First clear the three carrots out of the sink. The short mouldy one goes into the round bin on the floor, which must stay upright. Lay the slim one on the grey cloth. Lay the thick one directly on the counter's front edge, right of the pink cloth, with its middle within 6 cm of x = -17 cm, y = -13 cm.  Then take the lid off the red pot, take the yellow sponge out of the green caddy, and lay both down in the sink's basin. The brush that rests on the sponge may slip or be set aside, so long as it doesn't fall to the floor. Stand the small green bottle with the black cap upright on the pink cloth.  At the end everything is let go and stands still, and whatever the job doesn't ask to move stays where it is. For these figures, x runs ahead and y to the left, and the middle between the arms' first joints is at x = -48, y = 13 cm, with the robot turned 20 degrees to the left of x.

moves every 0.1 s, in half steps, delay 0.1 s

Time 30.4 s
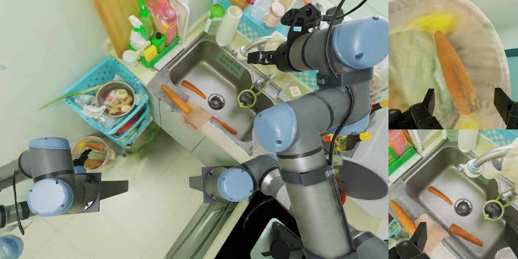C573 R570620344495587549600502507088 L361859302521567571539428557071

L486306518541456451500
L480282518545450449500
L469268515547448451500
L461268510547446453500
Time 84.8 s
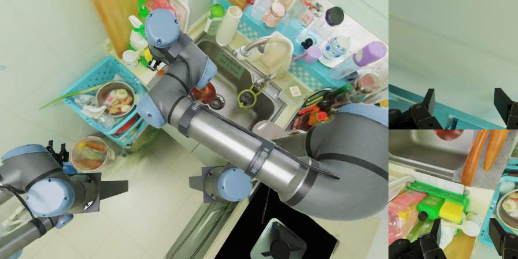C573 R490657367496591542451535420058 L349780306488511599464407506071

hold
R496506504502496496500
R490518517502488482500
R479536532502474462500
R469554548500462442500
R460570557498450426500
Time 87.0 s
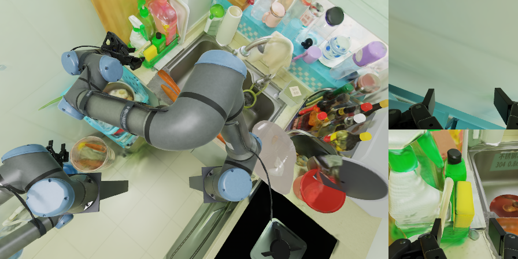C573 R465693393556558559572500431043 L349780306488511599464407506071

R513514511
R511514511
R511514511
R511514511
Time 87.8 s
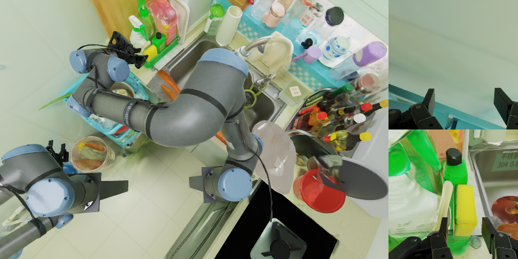C573 R469696396556558559572500431042 L349780306488511599464407506071

R507510505
R505508506
R504508504
R504508504
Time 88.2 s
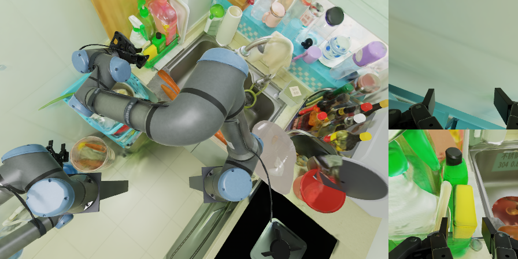C573 R470697397556558559572500431042 L349780306488511599464407506071

R506508503
R504508504
R504508504
R504508504
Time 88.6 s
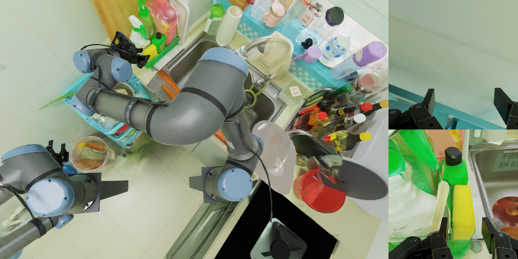C573 R470698397556558559572500431042 L349780306488511599464407506071

R505506506
R504508504
R504508504
R504506504
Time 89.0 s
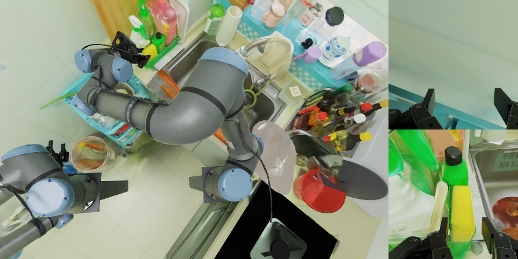C573 R471698398556558559572500431042 L349780306488511599464407506071

R504506504
R504508504
R504508504
R504506504
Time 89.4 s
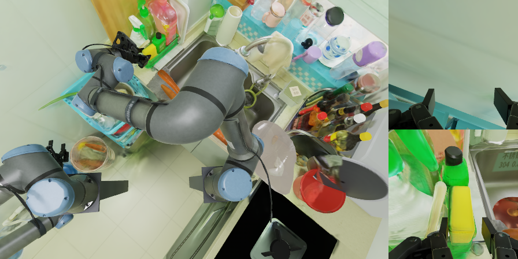C573 R471699399556558559572500431042 L349780306488511599464407506071

R502504502
R502504500
R502504500
hold
hold
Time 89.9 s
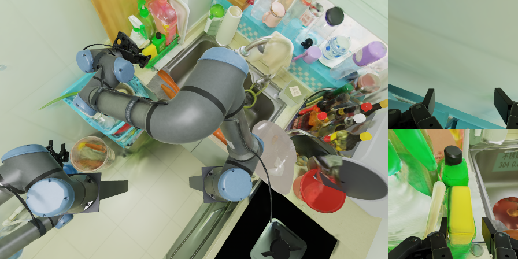C573 R472699399556557559572500431042 L349780306488511599464407506071

hold
R500502500500500500460
R500500500500500500460
R500500500500500500460
R500498500500500500475
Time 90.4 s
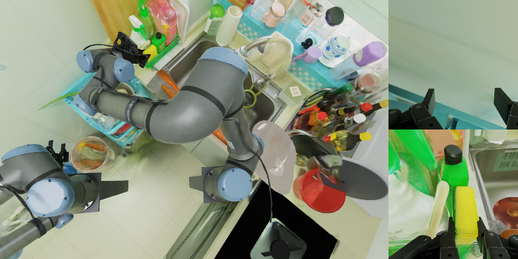C573 R472699399556557559572500431019 L349780306488511599464407506071

R500498500500500500482
R500498500500500500482
R500498500500500500482
hold
R500486500
R500474498
R500474498
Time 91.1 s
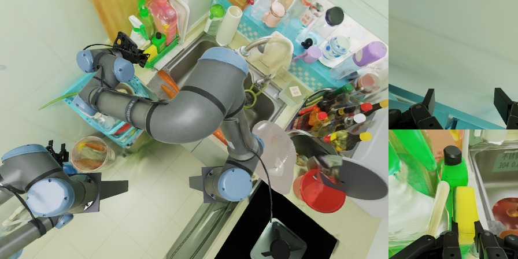C573 R472698399557557559572500431019 L349780306488511599464407506071

R500474498
R500472496
R500474496
R499474494
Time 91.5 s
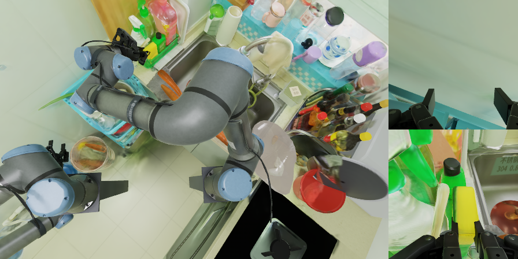C573 R472693398557557559572500431019 L349780306488511599464407506071

R497472494
R497474494
R497476494
R499474492
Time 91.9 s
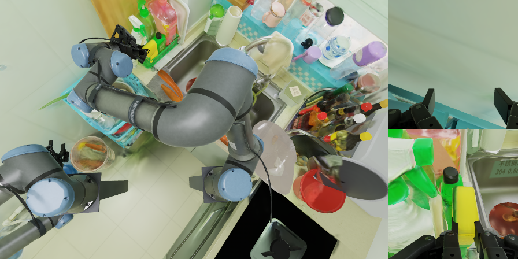C573 R472688397557557559572500431019 L349780306488511599464407506071

R497474492
R499474492
R499474492
R499476492
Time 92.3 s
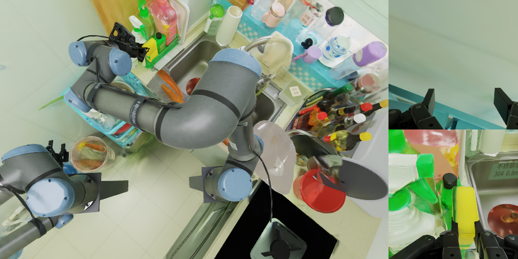C573 R472684396557557559572500431019 L349780306488511599464407506071

R499476492
R499474490
R497476492
R497488494
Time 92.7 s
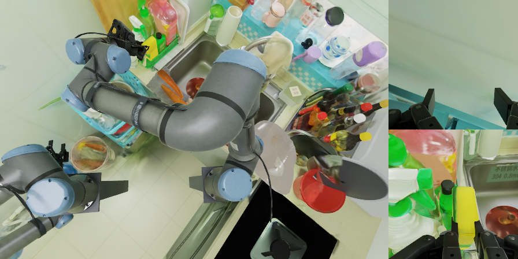C573 R472680395557557559572500431019 L349780306488511599464407506071

R498496498
hold
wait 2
R513498495496500496490
R556496480483498490490
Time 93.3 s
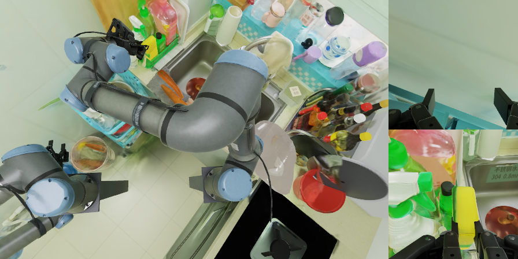C573 R472679395557557559572499431019 L349780306488511599464407506071

R614492460468496479490
R664492438453494473490
R690492419444492470490
R695496407438490470490
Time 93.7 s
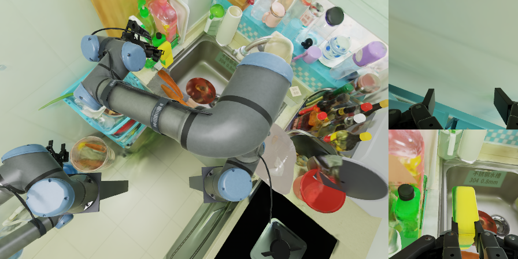C573 R498678385564562545572471437019 L349780306488511599464407506071

R681498402443490476490
R648500414452492481490
R596502441469496489490
R543502473485498496490
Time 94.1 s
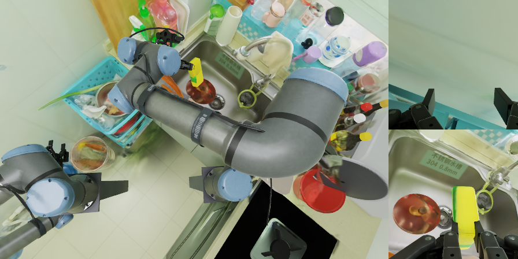C573 R526677369570565529570445455019 L349780306488511599464407506071

R511502493
hold
hold
hold
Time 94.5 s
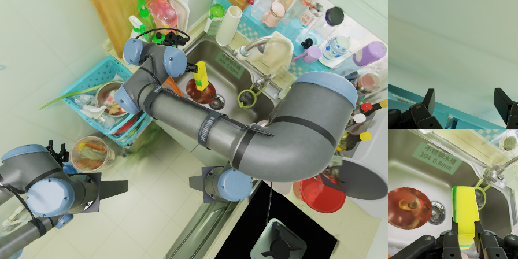C573 R527678368570565528570444455019 L349780306488511599464407506071

R506512503496500498490
R525542509485504496490
R552586515469508491490
R582628517455510491490
R606662515443512494490
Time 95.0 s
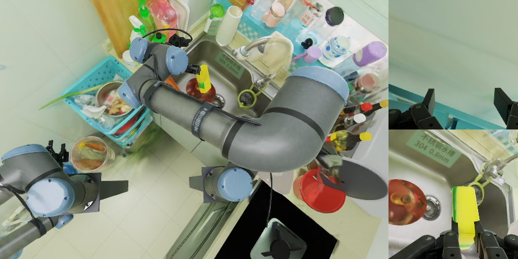C573 R535690370574566515566435463019 L349780306488511599464407506071

R629688502436514499490
R645704484432516505490
R651706466431516513490
R649698446434516519490
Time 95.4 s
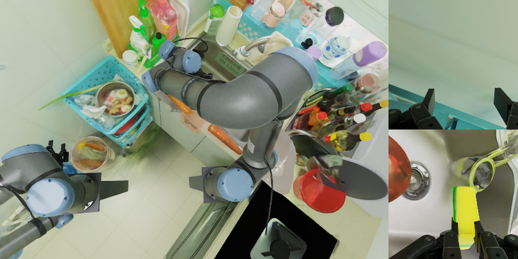C573 R560726369572567480565426486019 L349780306488511599464407506071

R636682433440516523490
R613654430452514521490
R588620436464512518490
R554574456479508512490
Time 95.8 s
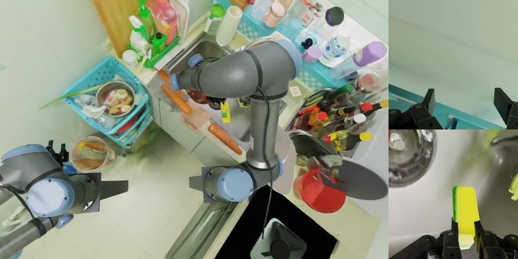C573 R582755357560565453575433504019 L349780306488511599464407506071

R524534477491504507490
R505508493
hold
hold
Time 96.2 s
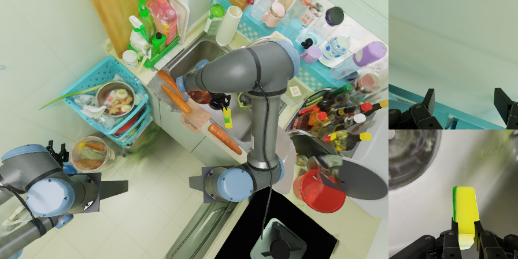C573 R585759354557564449577436505019 L349780306488511599464407506071

hold
R500506500
R500510500
R500512500
R500510500
R500510502
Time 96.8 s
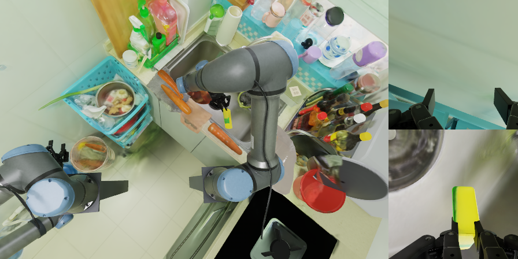C573 R585760354557564449577436505019 L349780306488511599464407506071

R500510502
R500508502
R498506500
R498506500
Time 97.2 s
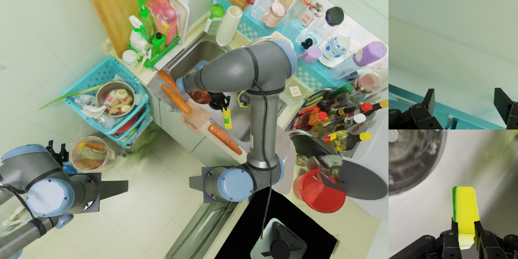C573 R585762354557564449577436505019 L349780306488511599464407506071

R498506500
R500508502
R500508502
R500508502
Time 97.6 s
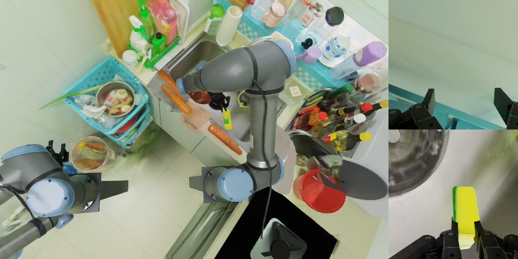C573 R585763354557564449577436505019 L349780306488511599464407506071

R500506502
R500506502
R500506502
R500506500
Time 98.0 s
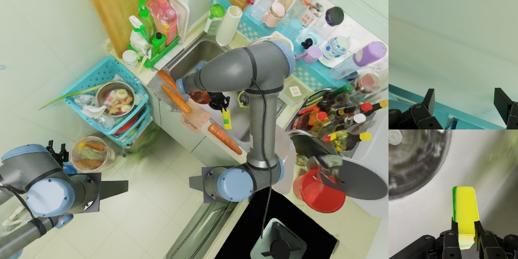C573 R585764354557564449577436505019 L349780306488511599464407506071

R500506500
R500506502
R500504500
hold
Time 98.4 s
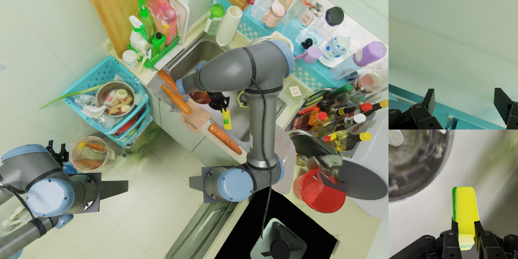C573 R585764354557564449577436505019 L349780306488511599464407506071

hold
R500500500500500500532
R500500500500500500532
R500500500500500500532
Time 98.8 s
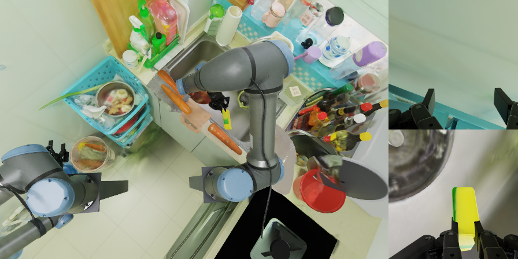C573 R585764354557564449577436505029 L349780306488511599464407506071

R500500500500500500522
R500500500500500500510
R500498500
R493492507
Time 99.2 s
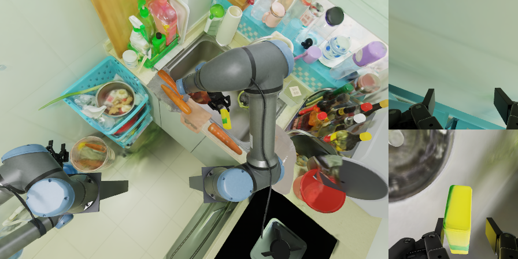C573 R585764354557564449577436505051 L349780306488511599464407506071

R485484514
R482482516
R482480516
R482480518
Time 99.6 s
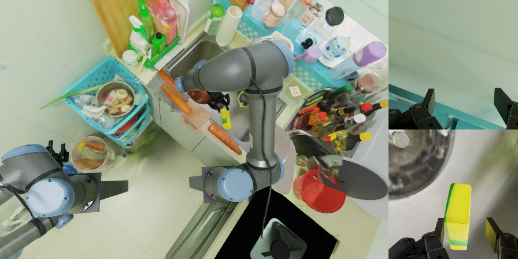C573 R583762356557564449577436505051 L349780306488511599464407506071

R484480518
R484482518
R482480516
R482480516
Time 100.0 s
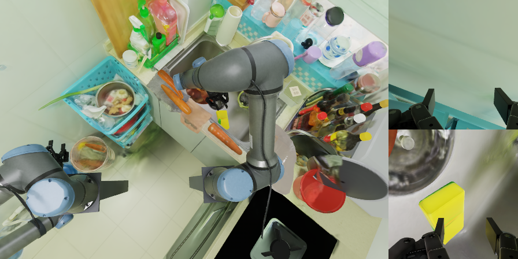C573 R580759358557564449577436505051 L349780306488511599464407506071

R489488509
R496494504
R498498504
R498498502
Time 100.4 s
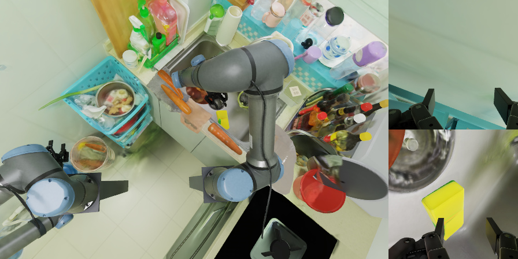C573 R578757360557564449577436505051 L349780306488511599464407506071

R498498502
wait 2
R494496505502500502500
R480492516509498509500
R457482533516496522500
R433470551526492533500
R413452566535488543500
R396432578542484550500
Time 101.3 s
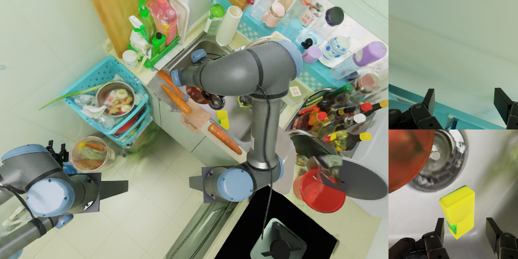C573 R568752368546580462587451500051 L349780306488511599464407506071

R384410583546478555500
R376388586550472557500
R372366580554468557500
R373346570556464556500
